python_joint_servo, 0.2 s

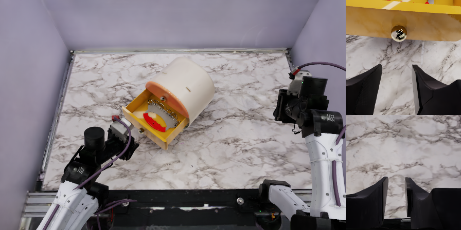R joints -7 56 68 -57 -2 -2, 250 -329 249, 69 -5 -72, -7 -100 0, 26. L joints -19 27 21 -23 20 7, 199 186 134, 68 -58 -45, -63 -78 5, 46. Camera -164 38 965, 49 0 -87, -1 -100 0
right.servo_j([-0.122, 0.986, 1.182, -0.990, -0.029, -0.034])
right.gripper.move(0.026)
left.servo_j([-0.329, 0.472, 0.373, -0.393, 0.342, 0.126])
left.gripper.move(0.046)

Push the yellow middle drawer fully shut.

left.servo_j([-0.326, 0.470, 0.377, -0.327, 0.372, 0.150])
left.gripper.move(0.047)
